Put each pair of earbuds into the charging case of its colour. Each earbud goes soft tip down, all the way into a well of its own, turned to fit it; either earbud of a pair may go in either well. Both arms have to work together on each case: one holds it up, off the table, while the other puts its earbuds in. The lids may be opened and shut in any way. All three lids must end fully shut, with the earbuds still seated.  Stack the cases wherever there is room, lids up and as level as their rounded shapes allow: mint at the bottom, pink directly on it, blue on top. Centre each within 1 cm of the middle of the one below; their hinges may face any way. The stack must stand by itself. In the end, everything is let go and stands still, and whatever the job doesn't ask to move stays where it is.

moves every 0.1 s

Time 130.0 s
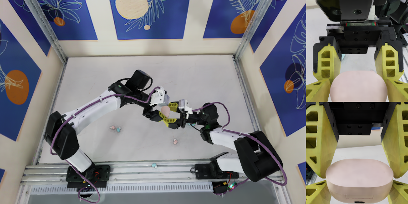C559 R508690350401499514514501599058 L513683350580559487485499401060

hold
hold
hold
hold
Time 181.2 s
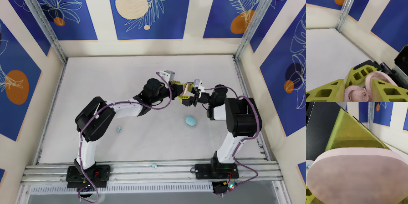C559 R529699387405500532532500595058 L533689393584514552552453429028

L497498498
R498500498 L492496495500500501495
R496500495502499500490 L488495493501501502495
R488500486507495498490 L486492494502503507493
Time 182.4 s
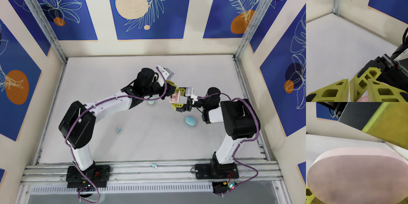C559 R520699377401500517517481597058 L524684387584538539549478416018

R499498492 L476488496512517517500
R499498492 L477492493512519516500
R500499493 L479497492512520516500
R500500495 L481498491512520515500
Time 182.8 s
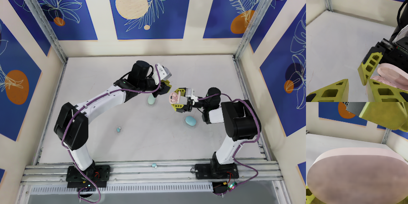C559 R520699376401500515515478597058 L518681385582548530536497407018

R500501497 L484498490513521515500
L486497489512521514500
L490498489511521515500
L493501488509521515500
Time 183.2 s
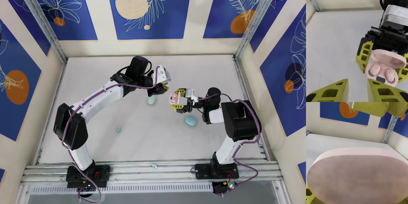C559 R520699375401501515514480597058 L515678381580556522517515403018

L497508486506520517500
L501519485502518518500
L502527487498514517500
L502530487496511516500
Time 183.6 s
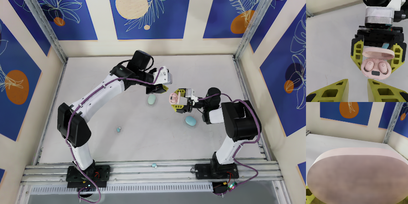C559 R520699375401501515514480597058 L515675377576564515499524403018

L501527489496508514500
L501523492496506513500
L502521494496505512500
L503521495496504512500
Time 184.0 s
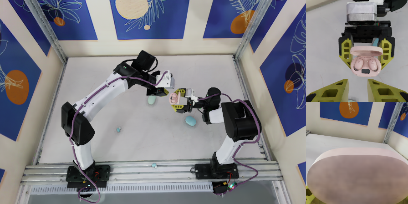C559 R520699375401501515514480597058 L516677374571570510489525404018

L502522495496504512500
L501521497496502510500
L500520500496501508500
L499519502495500506500
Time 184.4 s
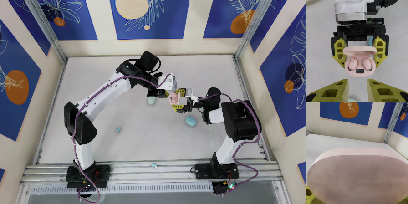C559 R520699375401501515514480597058 L516678372567574508485524404018

L500518504496500505500
L501517504496499504500
L502517505496499504500
L501515504496499503500
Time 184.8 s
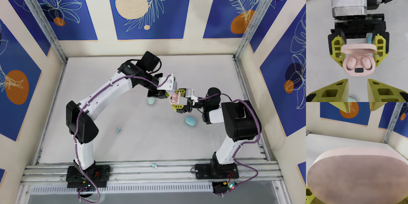C559 R520699375401501515514480597058 L516681372565576507484522404018

L500509502497499502500
L499502501
L499498501
L500498501
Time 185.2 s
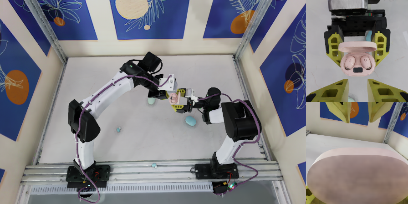C559 R520699375401501515514480597058 L516682372564577505484520403018

hold
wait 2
L514496497499500499500
L529493494499500498500
L535492492
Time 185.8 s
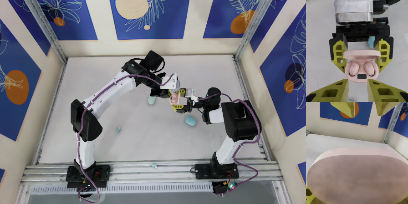C559 R520699375401501515514480597058 L521680373565575506484521404018

L536498489497500499500
L533503490497499500500
L525509495497498501500
L518513497498498501500
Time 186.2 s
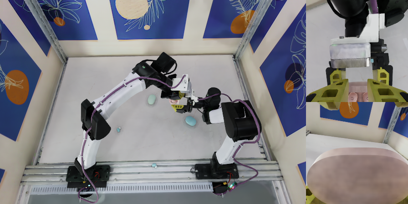C559 R520699375401501515514480597058 L531680370566575504483520404018

L511514499
L508513502
L506515504
L506517504
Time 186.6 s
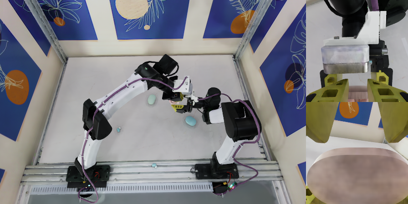C559 R520699375401501515514480597058 L532683369565576503483518403018

L501516505
L496511507
L489508508
R499498501 L481506505
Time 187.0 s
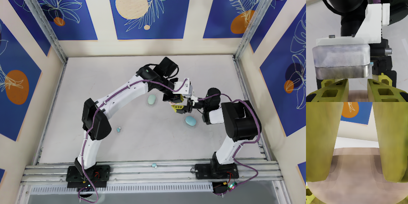C559 R520700375401501515514481597058 L533686370567575503483519403018

R499497501 L474507506
R500497501 L470508508
R499497501 L475510508
R499498501 L483503505503501499500
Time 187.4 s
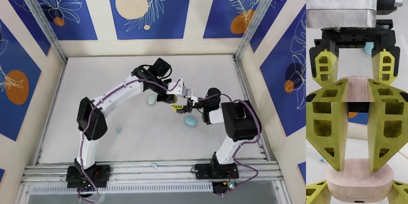C559 R519700375401501515514480597058 L526691372564577502484516402018

R500498501 L490502504504502498500
R500498501 L492507505503501498500
R500498501 L493510505
R500498501 L493513506
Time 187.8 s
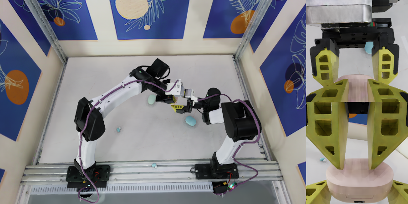C559 R519700375401501515514480597058 L525691372566575502483518403018

R500498501 L493511505
L492509505
R500498500 L492501503
R500498500 L492495501
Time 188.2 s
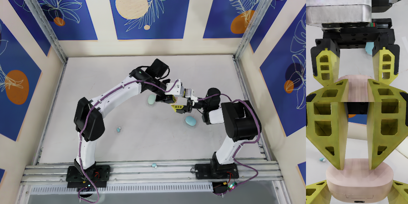C559 R519700375401501515515481597058 L525691372567574502483518403018

R500498500 L491491501501500500540
R500498500 L490487500500500498540
L490488500500501495540
L490487500500502492528
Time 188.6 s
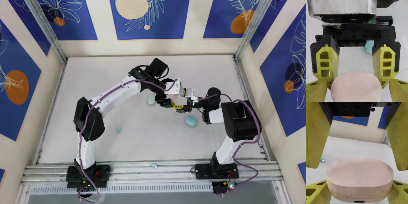C559 R519698375401500515514478597058 L524691372567574502484517403073

L492487498500502492518
R500503500 L496484497502503492500
R500504500 L501480497504503492500
R500504500 L502479498504503492500
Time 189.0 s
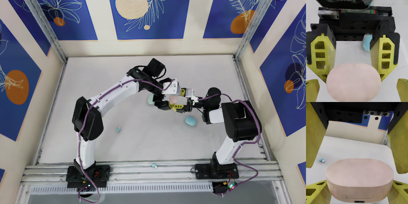C559 R519698375401500514514478596058 L522692372567574500485514402084

R500504500 L501480498504502493500
R500504500 L501481498504502493500
R500503500 L500484499504502494500
R500503500 L501489501503502496500
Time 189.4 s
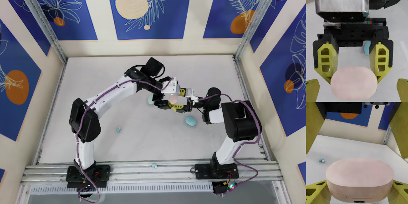C559 R519698375401500514514478596058 L522687371571570501484518403084

R500503500 L501497502
R500503500 L500503501
R500503500 L500504501
R500502500 L500504501
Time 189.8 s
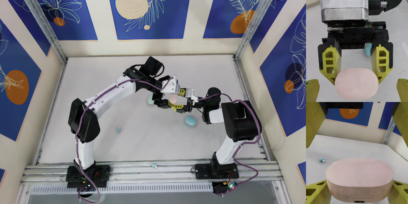C559 R519698375401500514514479597058 L522686372572569501483519403084

R500502500 L500504501
L500504501
L500504501
L500504501
L500503501
L500503500
L500503500
L500503500
L500503500
L500503500
L500503500
L500503500
L500503500
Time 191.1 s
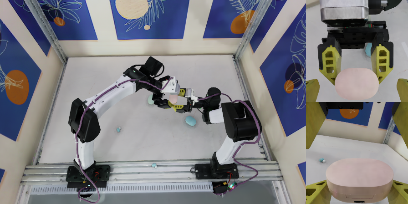C559 R519699375401501514514479597058 L522687372572569501483519403084

hold
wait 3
L501505501501499500500
L502510502
L503513503502498500500
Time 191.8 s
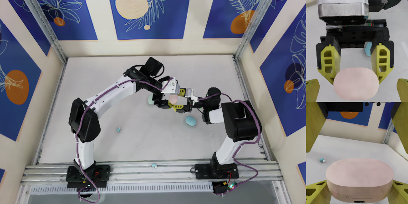C559 R519699375401501514514479597058 L522688372572570501483519403084

L503511503
L504509504503498500500
L505507505503499500500
L506509505503498500500
